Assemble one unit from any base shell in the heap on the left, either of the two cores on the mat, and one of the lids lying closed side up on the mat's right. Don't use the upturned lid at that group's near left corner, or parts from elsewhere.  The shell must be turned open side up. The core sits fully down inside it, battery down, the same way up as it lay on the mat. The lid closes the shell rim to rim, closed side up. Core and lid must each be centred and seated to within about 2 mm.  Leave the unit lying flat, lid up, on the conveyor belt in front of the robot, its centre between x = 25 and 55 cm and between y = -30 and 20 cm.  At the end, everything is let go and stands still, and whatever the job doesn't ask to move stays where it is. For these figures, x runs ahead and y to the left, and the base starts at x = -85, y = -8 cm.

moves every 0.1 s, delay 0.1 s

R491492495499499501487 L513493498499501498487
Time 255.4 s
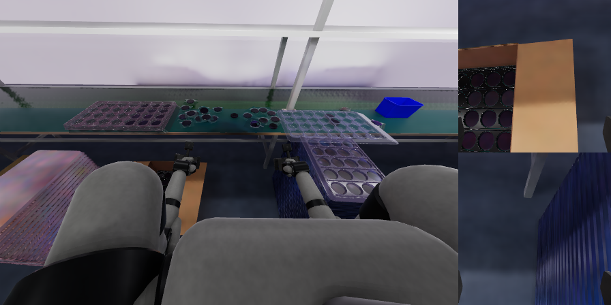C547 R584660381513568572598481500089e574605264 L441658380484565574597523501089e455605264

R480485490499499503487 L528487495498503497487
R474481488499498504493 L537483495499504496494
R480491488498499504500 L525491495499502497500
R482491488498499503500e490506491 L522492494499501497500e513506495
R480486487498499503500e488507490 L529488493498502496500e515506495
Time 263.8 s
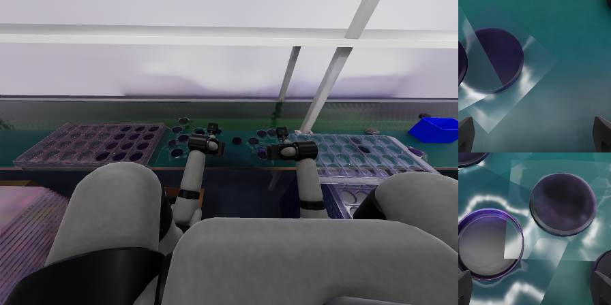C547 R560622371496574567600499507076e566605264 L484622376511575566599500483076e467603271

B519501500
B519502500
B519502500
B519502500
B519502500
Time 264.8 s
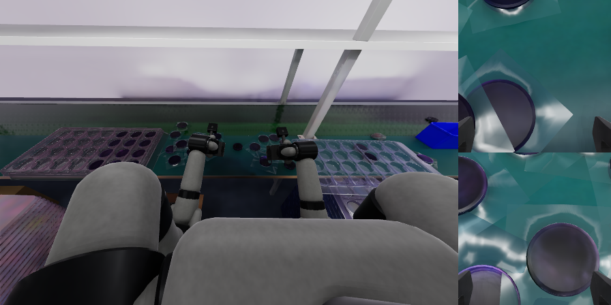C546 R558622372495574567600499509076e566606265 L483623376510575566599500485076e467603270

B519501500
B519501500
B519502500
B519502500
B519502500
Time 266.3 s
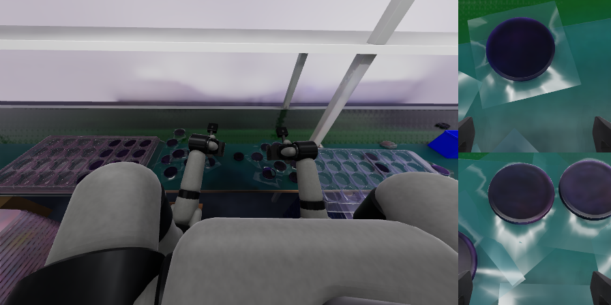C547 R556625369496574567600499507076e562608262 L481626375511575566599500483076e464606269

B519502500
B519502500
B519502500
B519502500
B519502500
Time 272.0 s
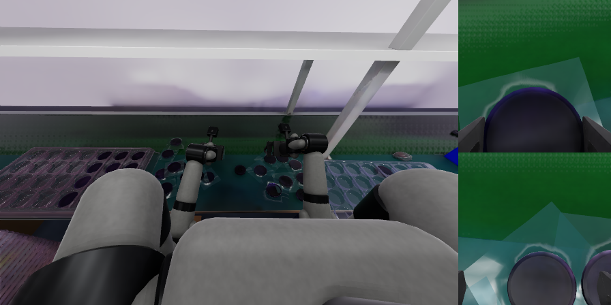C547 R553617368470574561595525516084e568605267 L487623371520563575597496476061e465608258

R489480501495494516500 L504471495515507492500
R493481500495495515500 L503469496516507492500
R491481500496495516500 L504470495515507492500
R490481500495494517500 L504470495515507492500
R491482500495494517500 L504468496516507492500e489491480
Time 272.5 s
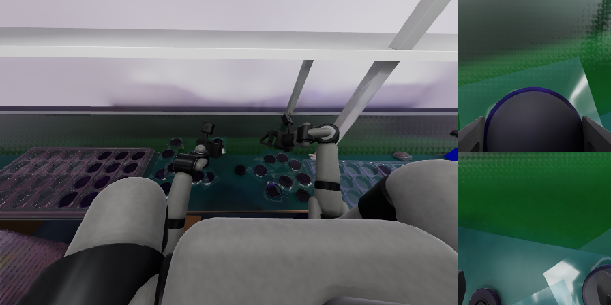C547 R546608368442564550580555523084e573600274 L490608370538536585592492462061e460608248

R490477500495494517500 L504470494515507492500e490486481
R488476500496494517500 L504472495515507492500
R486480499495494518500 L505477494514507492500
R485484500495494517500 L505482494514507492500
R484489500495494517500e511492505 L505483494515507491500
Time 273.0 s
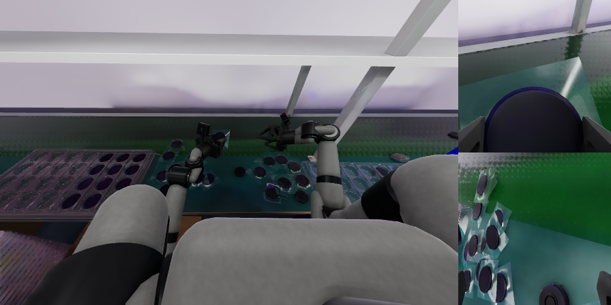C546 R536601367419546537556579525084e573596278 L492597367554505584584492447061e456608240

R481487500496494518500e514492504 L504483495515506491500
R482488500495494518500 L504482495515506491500e499499499
R484488500495494517500 L504480495515507491500e498499503
R481486500496494518500e508491506 L506481495515508492500
R478485499496493519500e510490506 L507479496515507492500
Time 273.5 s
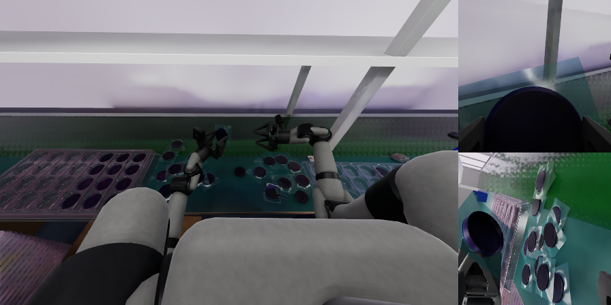C546 R524595366405518524524594523084e575593281 L495590364563475574575496434061e458609239

R483488500495494518500 L507476497516507491500
R486489502495495517500 L506476496516507491500
R482489501495494517500e504489509 L504480497512505493500
R481487500496494516500e506488509 L502484499509503495500
R492492503498498509500 L501489500505502496500
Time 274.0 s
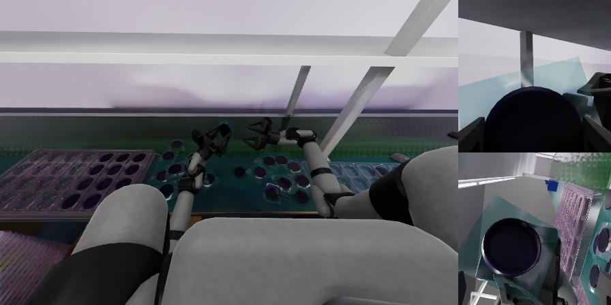C546 R513589365401487511489598515084e577589285 L498582361565452559568503427061e461609243

R497495503498499507500 L500493501502501498500
R493495501498498508500e508489506 L500494501
R491495501498497508500e509487507 L499495501
R497494502498498506500 L499495501
R501495504499500504500 L499495500
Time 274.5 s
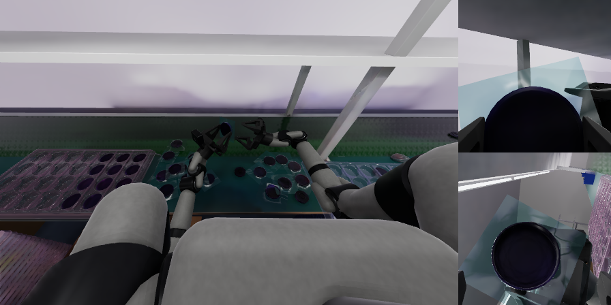C546 R510586366404474508475596512084e578585288 L498581362565451558568503426061e462609244

R497497502499499505500 L499495500
R494497501498498506500e505488507 L500496500
R493495500498498506500e506487507 L500497500
R500494503 L500498500
R506497505 L500498500
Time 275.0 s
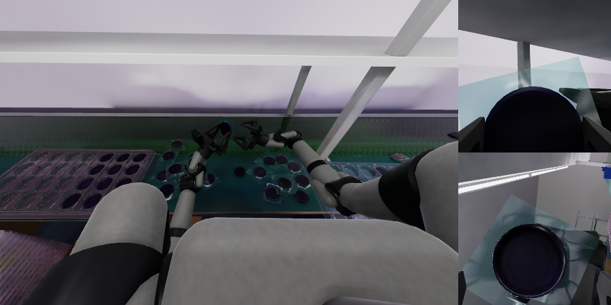C546 R507585365406467505467594508084e578582291 L498581362565450557568503426061e462609244

R504499503 L500498500
R503499502
R504499502
R504499503
R502499502
hold
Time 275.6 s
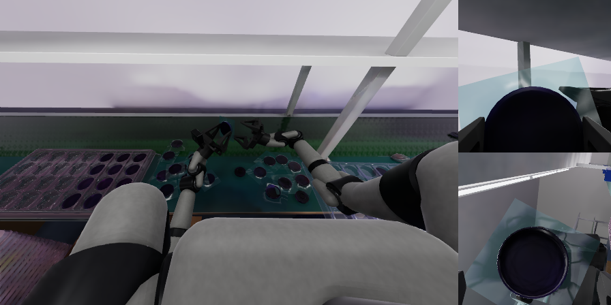C546 R508585366406467506467594508084e579582291 L498581362565450557568503426061e462609244

R501498500
R501498500
hold
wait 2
R490496500
R483493500
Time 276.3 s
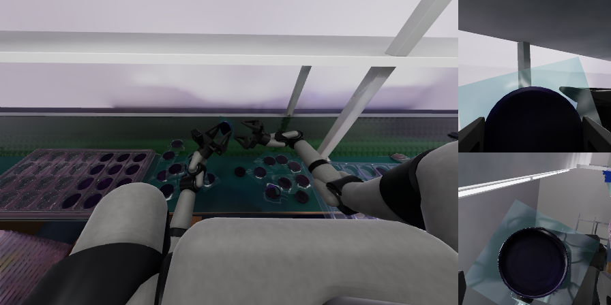C546 R508585366406467507467594508084e579582291 L498581362565450557568503426061e462609244

R480491499
R485495497
R488497496e503498499
R489497495e505498498
R491498494
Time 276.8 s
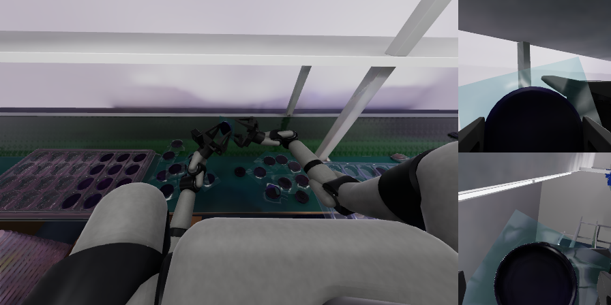C546 R500583365406466506466594508084e577582291 L498581362565450557568503426061e462609244

R495496498
R493498497
R492499494
R492500493
R494500494
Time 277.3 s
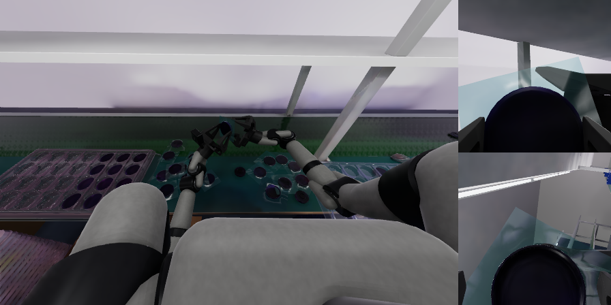C546 R498581364406466507466594509084e577583290 L498581362565450557568503426061e462609244

R497501497
R499501498
R499501498
R499500498
R499500498
hold
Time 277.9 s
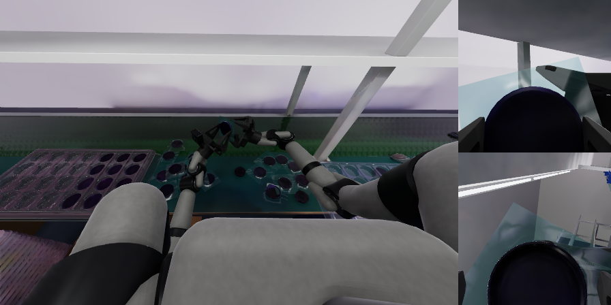C546 R497581364406466507467594509084e577584290 L498581362565450557568503426061e462609245

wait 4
R499500500
R499501500
R499501500500500500469
R499500500500500500469
R499499500500500500482
R499498500500500501494
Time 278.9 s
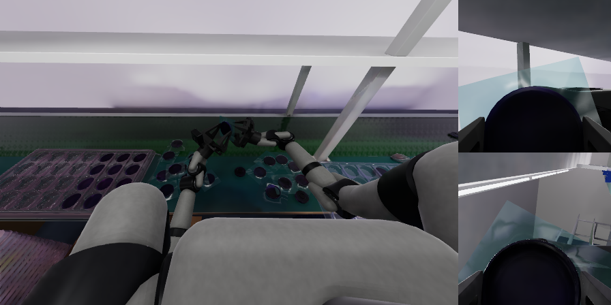C546 R497582363406467507467594509061e577584289 L498581362565450557568503426061e462609245

R499499500500500501494
R500499500500500500494
R500499500500501500504 L499499500500500500517
L499499500500500500517
L500499500500500500511
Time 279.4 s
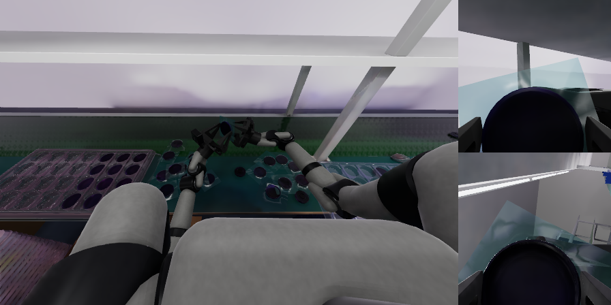C546 R497582363406466507467594509061e577584289 L498581362565450557567503426075e462609245

R500497500
R500497501
R500498500
R506503508503502493500 L492497493498499502500
R512507516505504486500 L485495486495498503500
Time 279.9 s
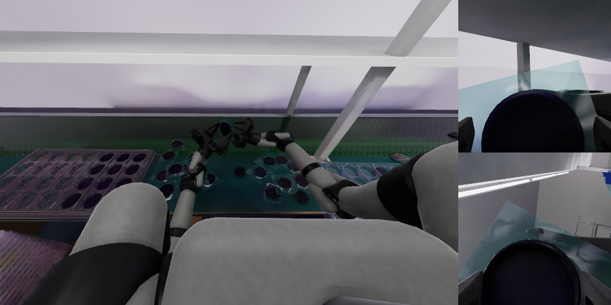C546 R497582364406467507468594509061e578584289 L498580361565450557567503426076e461609244

R513510520507506481500 L484495487496498503500
R510511519508507481500 L490502491496499502500
R506513516507507481500 L493505495494498503465
R505513516507507482500 L494506497492497504465
R505513515507506482500 L495509498492496505479
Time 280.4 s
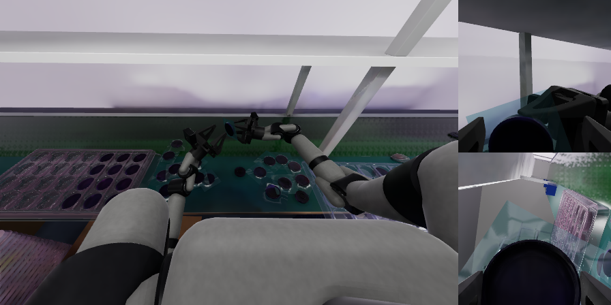C546 R501589373401499517502598522061e581579291 L492579357567459562569501427042e456608237

R505513515507506481500 L495510498492496506500
R506513515507506481500 L496510498492497506500e485493491
R505512515507506481500 L496509498492497506500e484493492
R505512515507506481500 L496510498492497506500
R505511515507506481500 L495508498492496506500
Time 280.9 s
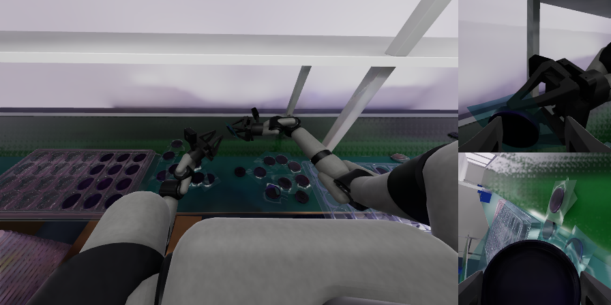C546 R503597380408528528536588530061e582576293 L491584356567475570572499430040e451606233

R506511516507506482500 L495509498492496506500
R505511516508506482500 L496508498492497506500
R505514514508506482500 L496509498492497506500e484491496
R502514511507506482500 L495508498493496506500e483490496
R502517510507506482500 L496509497492497506500
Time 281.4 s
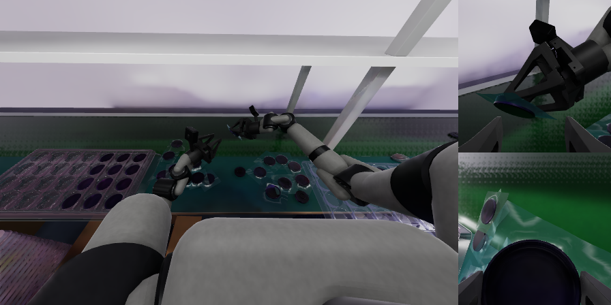C546 R507606387426552542567567533061e581574294 L489589355565491575575497434040e444602231

R502517510507506482500 L496509497492497505500
R502517509507506482500 L495508498492497505500
R502517510507506483500 L495508498492496506500
R503519510507506483500 L496509498493497508500e432445520
R504520510507506482500 L498507497493499508500
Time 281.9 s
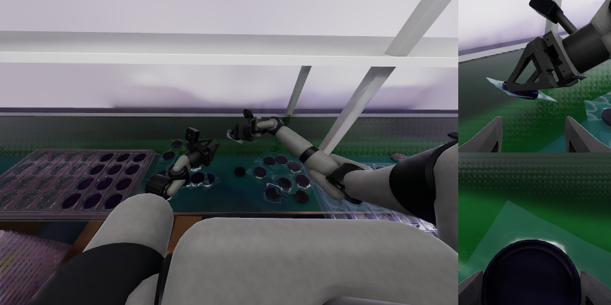C546 R508615391448565555585541532061e576576295 L487593354561506579579494439040e430593233

R502519509507506482500 L499510496492499507500
R495525502504507485500e451533484 L498509497492498507500
R493526500504505485500 L498508498493498507500
R501521506505506486500 L497507498493498507500
R501519505504504490500 L499506498494498506500
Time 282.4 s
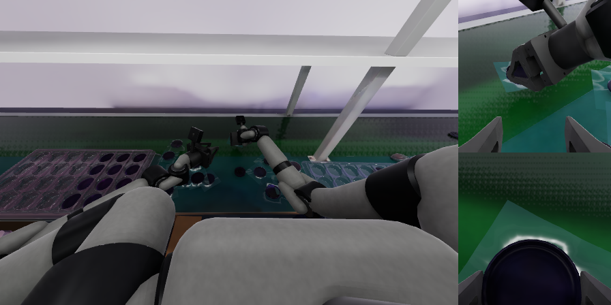C546 R511627396480570568597504524061e557589290 L486599352557525578582493443040e410568246

R498518502502502495500 L501506499494498506500
R500517501e485505494 L505507500495497505500
R501514501e484507492 L508508500495497505500
R497511498 L511507500496498504500
R496505499 L512506501496498504500
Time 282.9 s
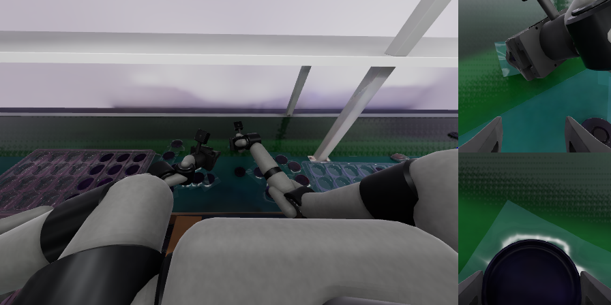C546 R511635396485570570597499522061e550592288 L489605351552539576584494446040e411566252

R499502500500500500516 L512508502496497504500
R500500501500500500516e487503495 L512508502496497504500
R500498501500500500512e485504493 L510509502496497504500
R497500498 L510509502496497504500
R499488497 L510510502496497504500
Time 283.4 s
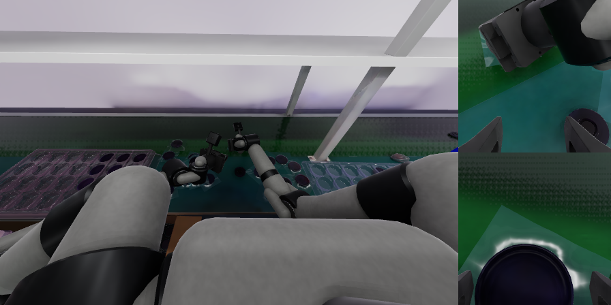C546 R512635396486570570598497522075e547593286 L496610350548548574585495448040e417575254

R505476496 L511510502496497504500
R517476490e497511485 L510509501496497503500
R528489482499500499500e502517477 L509509500496497502500
R529502478497500500500 L506507501498497503500
R534505478497501499500 L506508501497497503500
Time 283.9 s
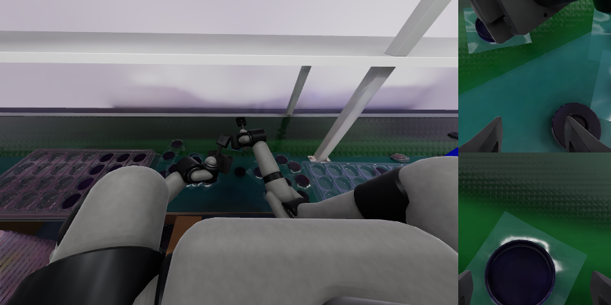C546 R515626392483569570597499524075e549597281 L501614350543556571587496450040e428589254

R536501479 L506509499496498503500
R536500478498501500500 L507509499497498502500
R525503483e506508484 L504507500498498502500e520514495
R525503482e505508483 L504508499497498502500e522515495
R528501478498501500500 L507507498497498501500
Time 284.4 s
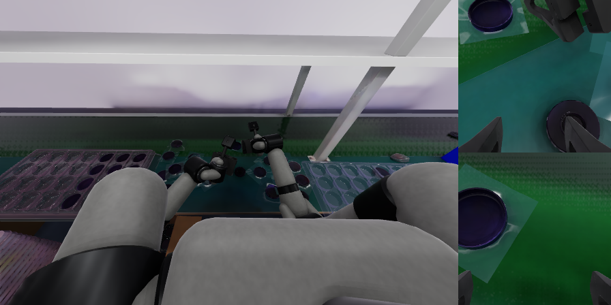C546 R529625382483570569597499525075e558602272 L505619349538562569588498453040e438597254

R535500475498502499500 L508507499497498502500
R525504482497502499500 L505507499497499503500
R519505479 L503506500498498503500e521510497
R520504472498500500500 L504505502498498503500e525512496
R525506465497501499500 L511508497496499501500
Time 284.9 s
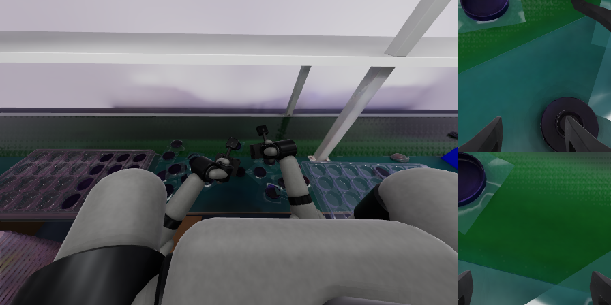C546 R539624371483571568597498525075e564605263 L507622350534566567589500455040e446602254

R519508475497501499500 L508505498
R517506476497501500500 L504506499498499502500
R519503474 L503507500498498503500e521507497
R520504473 L504507499497498503500e525508496
R516507476497501500500 L508505498497499500500
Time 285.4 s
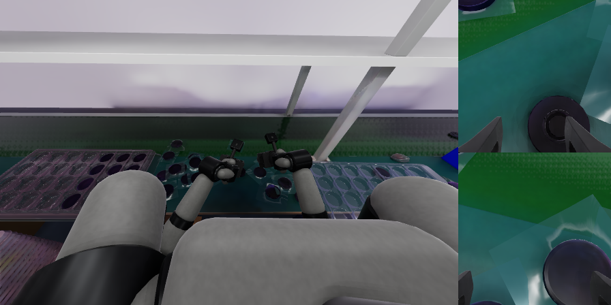C546 R546626359483573567597498526075e570607253 L510625349531570565590500457040e454605254

R512505483e510499486 L507504498
R511502487e510498489 L503505498498500502500
R514501488499503498500 L503504499e516503497
R514500490500503498500 L503504499498499502500e518504495
R511501491 L504503497
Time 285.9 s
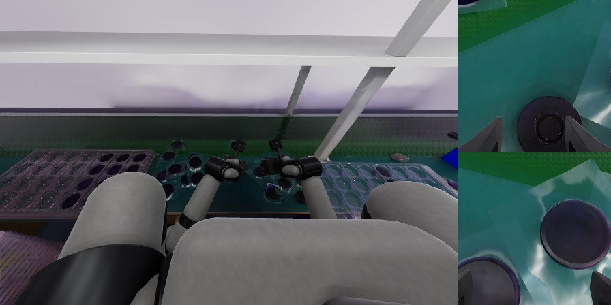C546 R548627352482574565596500527075e574607247 L512627349529572563590501457040e460607253

R512501491 L505502497
R511501492 L502503498498499501500
R511500494 L502504498
R509500497 L502503499
R508499499 L501504499499499502500e512501497
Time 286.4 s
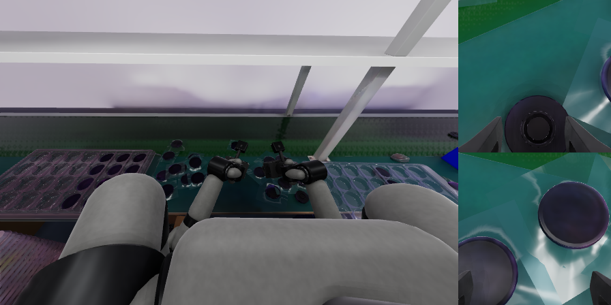C546 R549628349482575564596500527075e577606244 L514627348530573561590499457040e463608253

R508499500 L500503499e511501497
R508499500 L503502498
R508499500 L502500498
R505499500 L502501498
R502499500 L502501498
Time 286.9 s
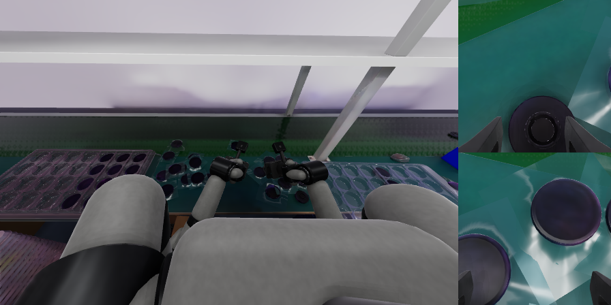C546 R551628349484575565597498525075e577606243 L514628349527574562591501458040e466608252

L502501498
L501501498
hold
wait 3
L502503499
L503507498
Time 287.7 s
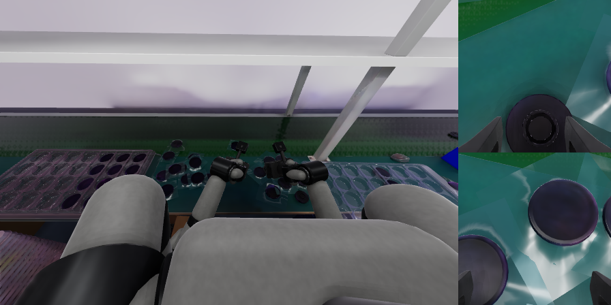C546 R551628350484574565597499525075e577607243 L514629348528574561591501458040e466608252

L503508498
L500504500
L499503501
L499504502
L498504501e506500495
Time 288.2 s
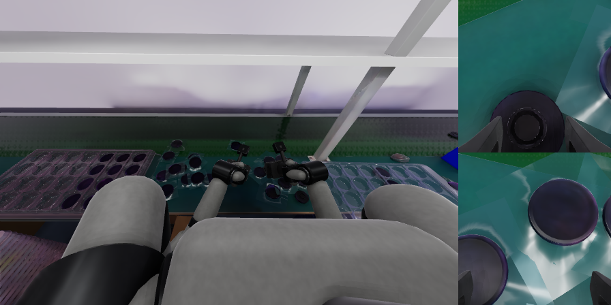C546 R551628350484575565597499525075e577607243 L516632347529574560590499457040e466608251

L497503501e506501495
L500501501
L500498502
L500497502
L500498501
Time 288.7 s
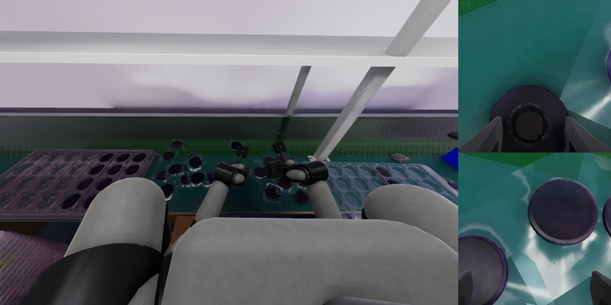C546 R551628350484575565597499525075e577607243 L516634347528574561591500457040e467609249

L500498501
L500497502
L499497502
L499498501
L499498501
L499498501
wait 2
L498502502
L497506503
L498506502500500500479
L497503501500500501479
L497502499499500501490
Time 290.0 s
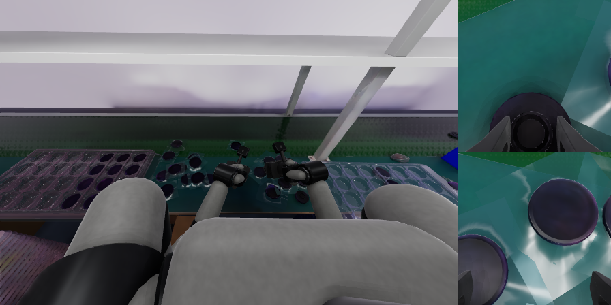C546 R551628350484575565597499525075e577607243 L516634349529573562590500457025e467609250

L497503499499500501495
L498503499499500501495
L498502499499500501495
L497489504499500501505
L497475509
L499476509
R493500499 L498478522502499498500
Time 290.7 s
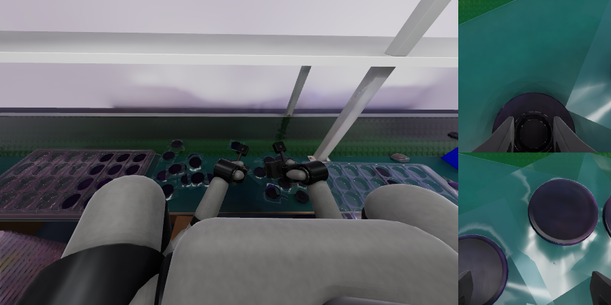C546 R551628350484575565597499525075e576607243 L515630350527575560590502457025e468608254

R486502499 L495484531
R482503498 L493483536
R486503499 L495483536
R486504499 L493488536
R485504499 L492489537
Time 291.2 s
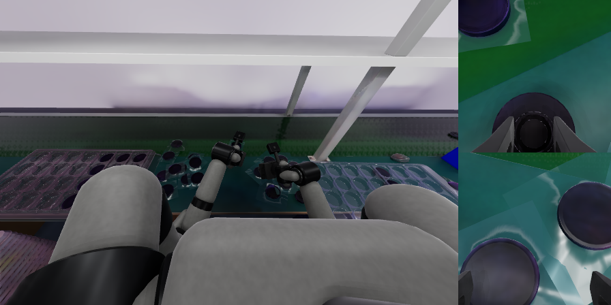C546 R544629349484575565597499526075e573608244 L510627365527576559591501458025e468604266

R490502500 L497488525
R495503501 L496491525502499499500
R496505501 L494496530
R493506499e489502497 L490497532
R495505499e488502497 L495491526
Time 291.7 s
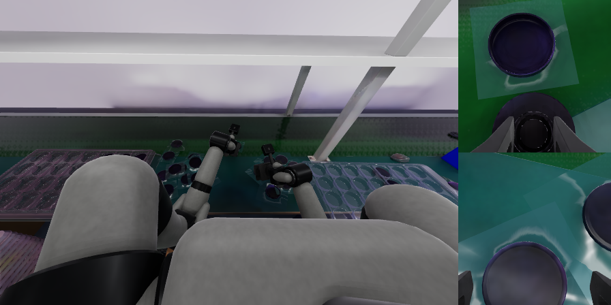C546 R540631349485574565597498525075e571608244 L505627379525576560591502459025e468600276

R495506499 L501493521
R497506500 L504497518
R499506500 L504498516
R499505500 L503495514
R499504499 L503494512
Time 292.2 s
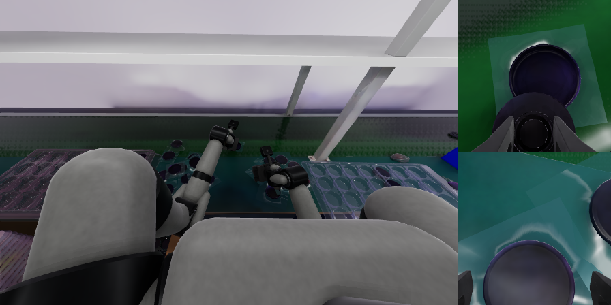C546 R539633349484574565597499524075e568609242 L505628387526576560591501459025e469596282

R499503499 L503494509
R500503500 L504495508
R500503500e495500498 L505496508
R500504500e494500498 L506497508
R498503499 L505496507
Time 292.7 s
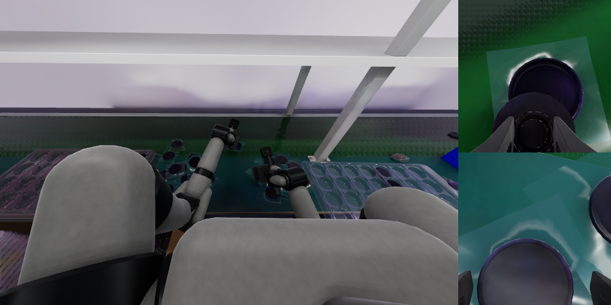C546 R540635349485575565597498524075e568609242 L507629390527575560591500458025e470595284

R497501499 L502494505
R497500500 L501493504
R497500500 L500493504
R498500500 L500494503
L501494503
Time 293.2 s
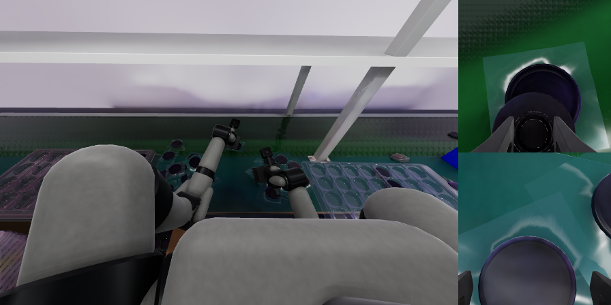C546 R539635348485575565597499525075e567609241 L508629390527575560591500458025e471594285

L501495502
L500496502
L499497501
L499498501
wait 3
L503499503
L506499506
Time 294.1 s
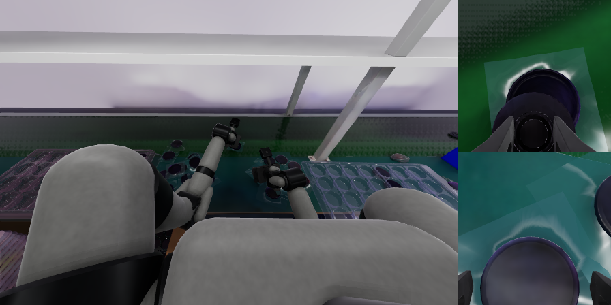C546 R539635348484574565597499525075e567609241 L508628391527575561591500459025e471594286

L508499508
L507500508
L505501507
L505501506
L503504504
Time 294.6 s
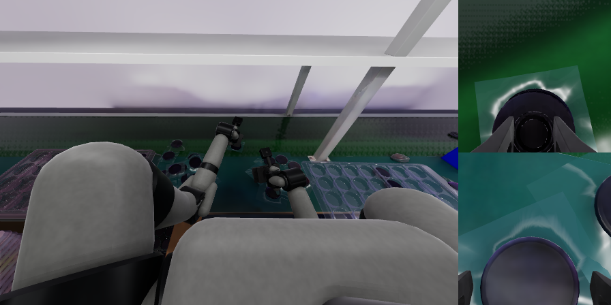C546 R539635348484574565597499525075e567609241 L512629395528575561591500458025e474592288

L501507501
L499510500
L498511499
L498512498
L498513497498499500500
